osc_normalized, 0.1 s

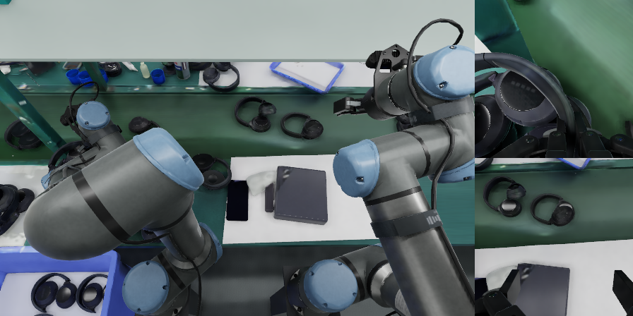R 371 -300 427, 51 -2 -86, -4 -100 0, 88. L 465 503 146, 28 44 -85, 80 -59 -5, 11. Camera -81 11 952, 52 -1 -85, -1 -100 1

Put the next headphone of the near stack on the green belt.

[0.000, 0.000, 0.000, 0.000, 0.000, 0.000, -1.00, 0.001, 0.000, 0.030, 0.000, 0.000, 0.000, 1.00]
